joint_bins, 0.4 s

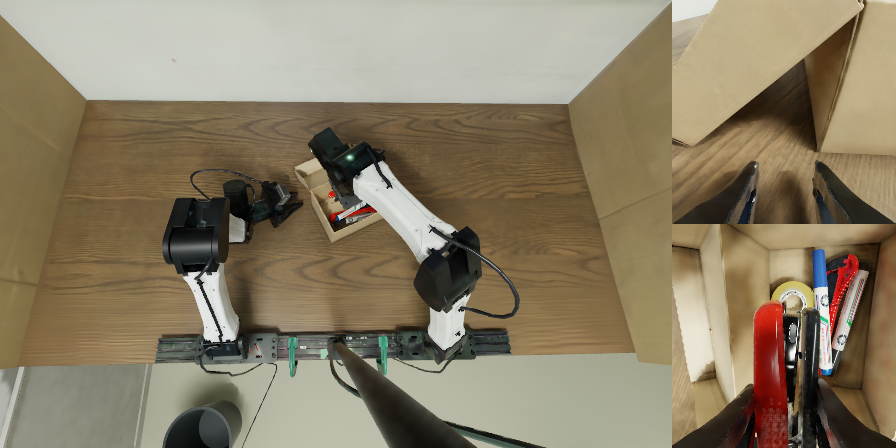R joints 36 117 107 -68 14 99, 380 -29 154, 29 -8 -96, -87 -43 -23, 30. L joints 0 127 46 46 61 30, 405 114 23, 41 -86 -29, -90 -44 3, 29. Camera 38 33 903, 32 -4 -95, -1 -100 3

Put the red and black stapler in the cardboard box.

128 128 128 128 128 128 0 128 129 128 129 128 128 76
